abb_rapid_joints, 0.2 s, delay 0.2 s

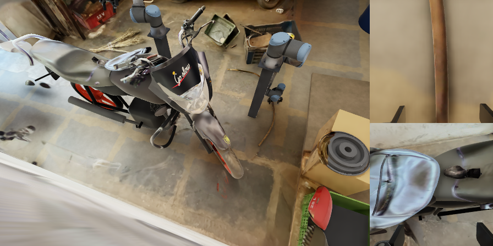R joints -72 -53 -111 -78 81 17, 376 -583 1233, 48 0 -88, -1 -100 -1, 87. L joints 83 -229 -64 23 90 -32, -211 687 29, 0 1 -100, -42 91 0, 88. Camera 1258 592 2006, -37 -32 -88, -47 88 -12
T_ROB_R: MoveAbsJ [-71.6,-53.4,-111.1,-77.7,81.4,16.6], vmax, fine, tool0;
T_ROB_R: g_MoveTo 87.3;
T_ROB_L: MoveAbsJ [83.1,-228.6,-64.3,22.7,89.8,-32.3], vmax, fine, tool0;
T_ROB_L: g_MoveTo 87.6;

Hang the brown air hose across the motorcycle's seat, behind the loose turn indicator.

T_ROB_L: MoveAbsJ [83.0,-229.7,-62.3,21.8,89.8,-32.5], vmax, fine, tool0;
